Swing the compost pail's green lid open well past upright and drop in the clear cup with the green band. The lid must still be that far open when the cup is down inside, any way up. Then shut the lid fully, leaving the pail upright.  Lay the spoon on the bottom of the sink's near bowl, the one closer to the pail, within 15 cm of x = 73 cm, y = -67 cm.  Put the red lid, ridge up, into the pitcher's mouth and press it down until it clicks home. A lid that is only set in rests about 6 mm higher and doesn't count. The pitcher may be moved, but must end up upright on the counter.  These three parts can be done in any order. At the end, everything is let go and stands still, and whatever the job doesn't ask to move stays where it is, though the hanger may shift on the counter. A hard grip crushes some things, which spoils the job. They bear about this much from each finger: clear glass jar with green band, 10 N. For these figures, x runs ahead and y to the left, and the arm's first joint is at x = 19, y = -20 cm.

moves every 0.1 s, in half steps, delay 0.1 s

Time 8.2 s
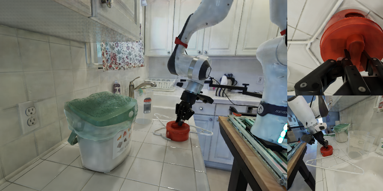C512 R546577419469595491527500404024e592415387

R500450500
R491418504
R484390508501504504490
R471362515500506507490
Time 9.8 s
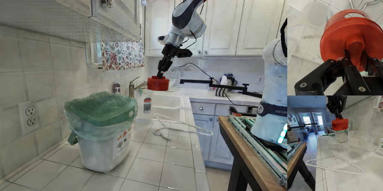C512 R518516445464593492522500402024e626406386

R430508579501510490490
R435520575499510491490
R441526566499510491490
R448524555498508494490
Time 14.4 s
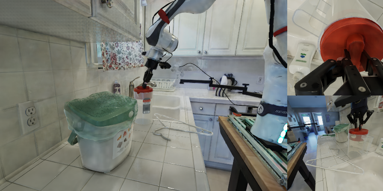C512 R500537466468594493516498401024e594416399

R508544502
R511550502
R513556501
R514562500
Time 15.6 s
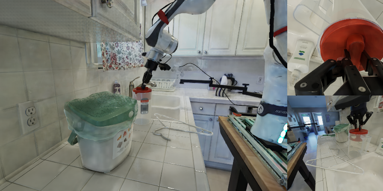C512 R498538465465593493516498401024e594417399

R524560508504502492490
R524560508504502492490
R524534508504502492490
R523508509504502492490
R521478510504502492490
R519446511504502492490
R516422509503504493490
R508400504
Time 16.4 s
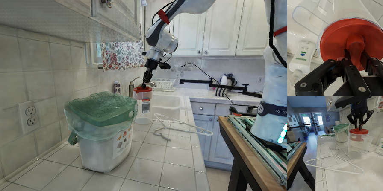C512 R499535466468594494517500401024e595416398

R506416498
R508442494
R511470495
R512488497
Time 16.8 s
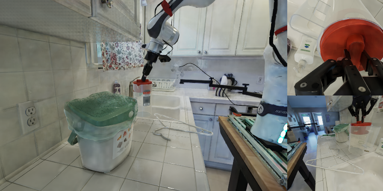C512 R499525467467594494517500401024e599414397

R511494495
R508496494
R507494496
R505494497
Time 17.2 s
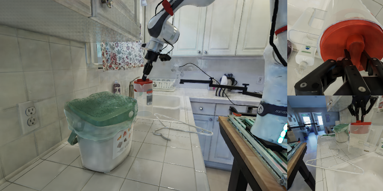C512 R500525467469595495515500401024e600413397

R503496498
hold
hold
hold
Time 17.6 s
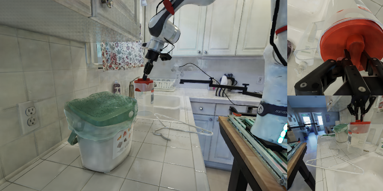C512 R501524466468595495515500401024e600413396

hold
hold
hold
hold
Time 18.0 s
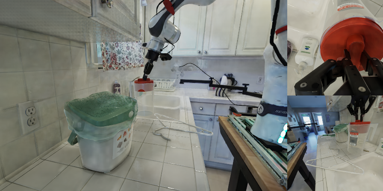C512 R501524466468595495515500401024e601413396

hold
hold
hold
hold
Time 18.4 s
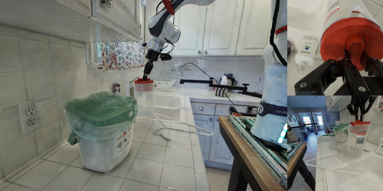C512 R501524466468595495515500401024e601413396

hold
hold
hold
hold
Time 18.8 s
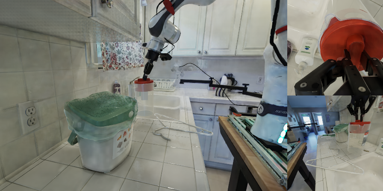C512 R501524466468595495515500401024e601413396

hold
hold
hold
hold
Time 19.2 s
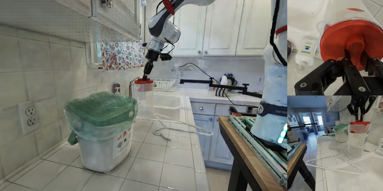C512 R501524466468595495515500401024e601413396

hold
hold
hold
hold
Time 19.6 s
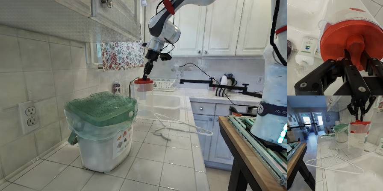C512 R500524466468595495515500401024e600413396

hold
hold
hold
hold
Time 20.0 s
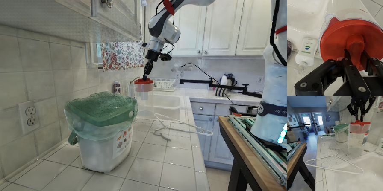C512 R500525466468595495515500401024e600413396

hold
hold
hold
hold
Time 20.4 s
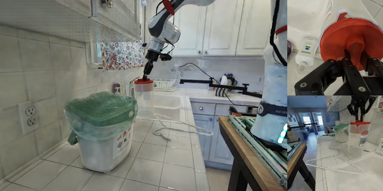C512 R500525466468595495515500401024e600413396

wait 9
R520492479498508501490
R538486460498516501490
R560478438497524502490
R575470418497530502490
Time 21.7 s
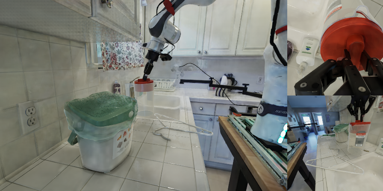C512 R502525465468595496511500401024e603412395

R586464406497532502490
R574466416497526502490
R573470412498526501490
R571474409498528501490
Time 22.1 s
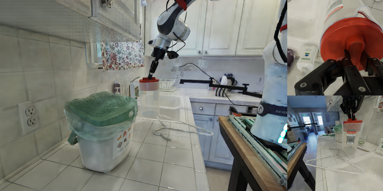C512 R510521456467595499499499400024e614408390

R574478402498532501490
R561482415498526501490
R559486412499526503490
R559488412499528503490
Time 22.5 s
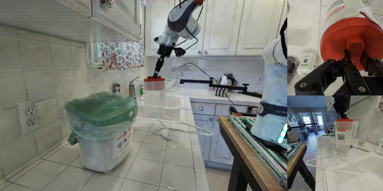C512 R516519445468595502488498401024e625406385

R561490404501530502490
R555492420501524502490
R551494418501524502490
R550496416503526501490
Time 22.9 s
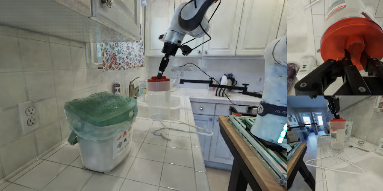C512 R521518433469595505478498403024e634405379

R550498409503528501490
R543498425503524501490
R542500423503524501490
R542502423503526501490
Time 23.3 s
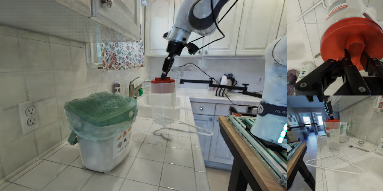C512 R524518421470595508468498405024e641406372

R541506414504528499490
R538504431504522499490
R537506429504524499490
R537506429504526499490
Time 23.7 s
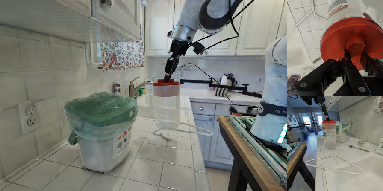C512 R527519409472595511460499409024e645408367

R536508418503528498490
R536506435503524498490
R535508433503524498490
R533510427503526498490
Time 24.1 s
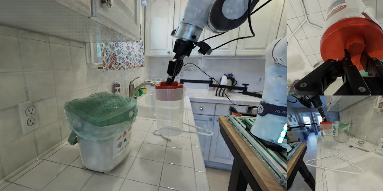C512 R528521398473595515451500413024e649409362

R531512417502530499490
R528510431502526499490
R525510430500526500490
R522512425500528500490
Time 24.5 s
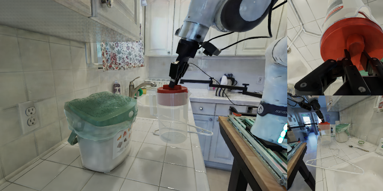C512 R529523386475595519443502418024e650411358

R520516412500532500490
R519512427500526500490
R510510426498528501490
R505512425498530501490
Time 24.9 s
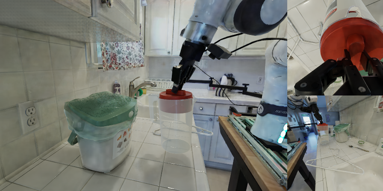C512 R530526375477595522435502424024e651412354

R501516415498534501490
R500514432497528499490
R499518431497528499490
R496520430497532499490
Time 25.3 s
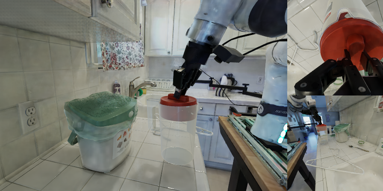C512 R529528363477594525427501431024e649412351

R497520435497530499490
R497520442499528498490
R497520456499524498490
R500524476501520497490
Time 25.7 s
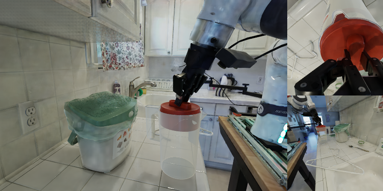C512 R528532352479594526421499439024e645412349

R501530490501514497490
R503528501501512497490
R502526506502508499490
R497522507501508502490
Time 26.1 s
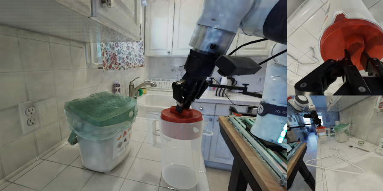C512 R529536350482595526419500442024e641412348

R497520507501506502490
R497514507501506502490
R501510509501506502490
R504510509503506501490
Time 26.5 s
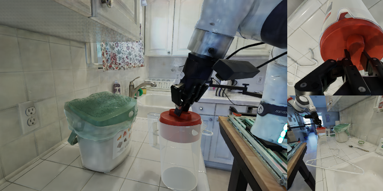C512 R528537350481595526419500442024e639412348

R507510510503506501490
R507510510503506501530
R508510512503506501530
R508510512502506499530
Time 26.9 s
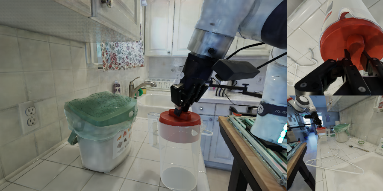C512 R528537350481594527418500443033e638412348

R506508508500504500520
R503492505500502500511
R501476502
R500458500
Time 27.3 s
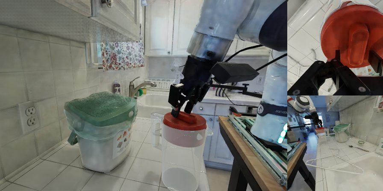C512 R528538351482595527417500445054e638411349

R502440499
R505446497
R507456496
R510470493
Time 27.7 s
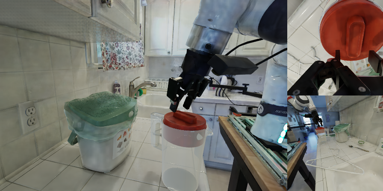C512 R527533352481594527416499446054e640411349

R511478495
R508484494
R505490497
R503496498
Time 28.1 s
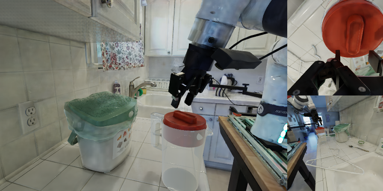C512 R528531351481594528417500445054e643412349

hold
hold
hold
hold
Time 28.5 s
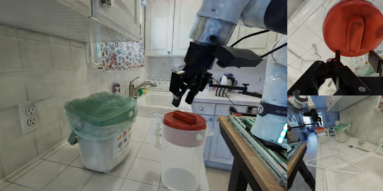C512 R529531351482594527417500444054e644412349

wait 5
R498500504492506498500
R497496509484512498500
R496492515473520499507
R498490518464524497507
R499490520461526495505
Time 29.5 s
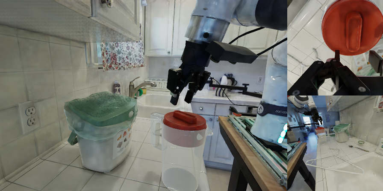C512 R528529353484597518412495452061e643411351

R499490520458528495500
R497494524457530497507
R495496528457530497507
R495498535458530499507
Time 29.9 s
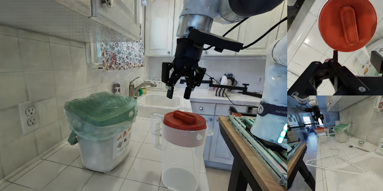C512 R526527357487599499406487468068e641409357

R494500541458530499500
R490504546458532502507
R486506551458532502507
R485508556459532504505
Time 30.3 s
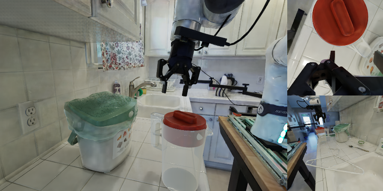C512 R524526365484596479402481488075e638407363

R484510559457532505500
R482512563458532506505
R480514564458532506505
R478516568460532505500
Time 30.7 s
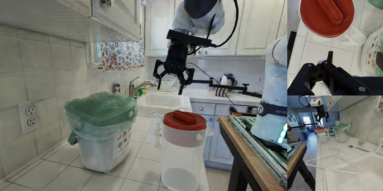C512 R521527374476589461403477509080e633406369

R475518570460532505500
R469518572460534508500
R465518574460534508500
R464522575460534508509
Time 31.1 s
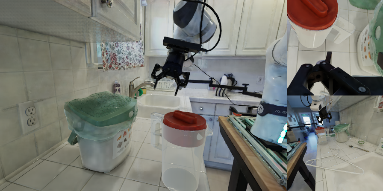C512 R519529384464578449408477530080e627405376

R462526576460532508509
R461530575459532511507
R460534573459534511500
R460542570460534512500
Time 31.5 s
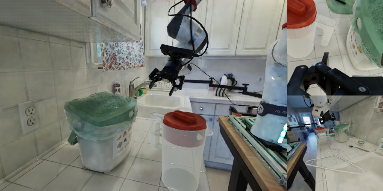C512 R514531394449563441416479550089e617407384

R459546568460534512500
R460552566460534512500
R460556563461534514500
R460560558461532514500
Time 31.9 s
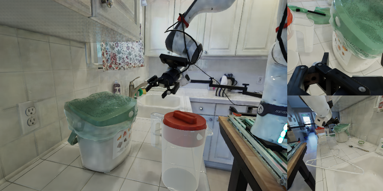C512 R508535402434546441428484568089e607410394

R462560555463530513500
R472550541472522509500
R475546534476520507500
R478540529479518505500
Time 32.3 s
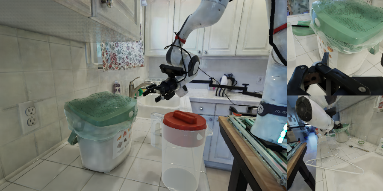C512 R503542409423531445440490579089e597416404

R482534524479516505500
R487532521481514503500
R493526514485510503500
R493526512487508502500
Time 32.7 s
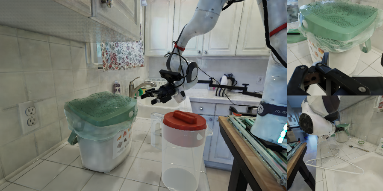C512 R500545413417523449446494584089e592421409

R495524511488508501500
R494522509487508499500
R496524508486508500500
R497522507487506499500
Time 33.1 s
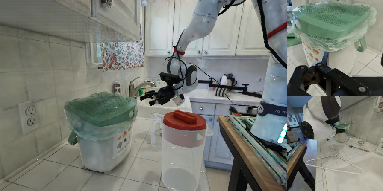C512 R498546415415520452450496587089e590424412

R501520502490504499500
R502516499492502498500
R504514495493500497500
R504512495495500496500
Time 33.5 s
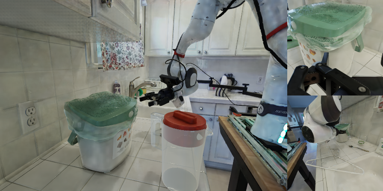C512 R498547416413517453452498588089e589425413

R506510494495500496500
R506510494495500496500
R504510492495500496500
R506508494
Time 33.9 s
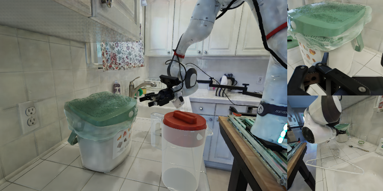C512 R498548416413517453452498588089e589426414

R504504495
R503502498
hold
hold
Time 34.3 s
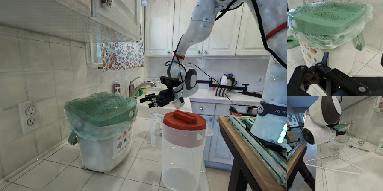C512 R498549416413517453452499588089e588426414

hold
hold
hold
hold
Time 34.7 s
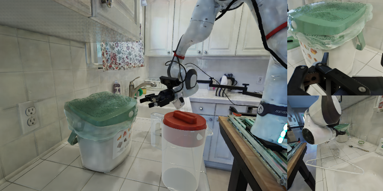C512 R498549416413517453452500588089e588426414

hold
hold
hold
hold
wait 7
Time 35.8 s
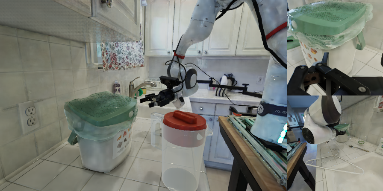C512 R498549416414518453452500588089e589426414

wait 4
R476500504500490500500
R453500510500482500500
R430504499500484500500
R412512487500488500500
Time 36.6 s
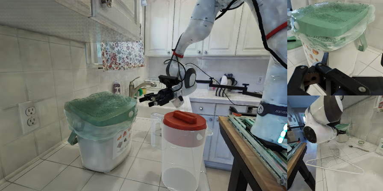C512 R495547416416518448448500585089e588426414

R420524474500492500500
R433530468
R442530474
R446526484
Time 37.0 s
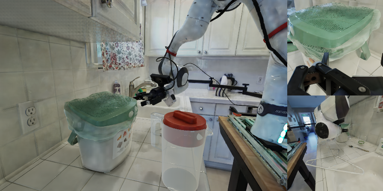C512 R487547410419519444443500582089e585428413

R456522496
R466520503
R474518508498506501500
R478518510498506501500
